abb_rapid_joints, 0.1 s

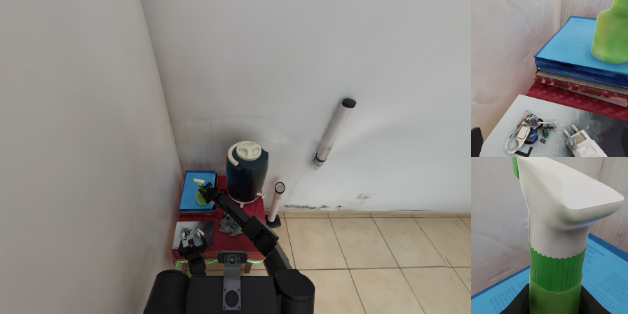R joints -48 -4 52 -59 -34 7 15, 586 190 218, 60 78 -18, 79 -61 0, 32. L joints -20 -8 -25 121 -11 47 -25, 311 223 150, 90 37 -22, 38 -93 1, 99. Camera -96 12 1228, 69 -2 -72, 0 -100 3
T_ROB_R: MoveAbsJ [-47.6,-4.3,51.8,-58.7,-33.7,7.2,14.5], vmax, fine, tool0;
T_ROB_R: g_MoveTo 32.1;
T_ROB_L: MoveAbsJ [-20.5,-8.0,-24.5,120.9,-10.9,46.7,-25.3], vmax, fine, tool0;
T_ROB_L: g_MoveTo 98.7;

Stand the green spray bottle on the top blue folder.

T_ROB_R: MoveAbsJ [-47.5,-4.3,52.0,-58.0,-33.7,7.6,13.8], vmax, fine, tool0;
T_ROB_R: g_MoveTo 70.9;
T_ROB_L: g_MoveTo 100.0;
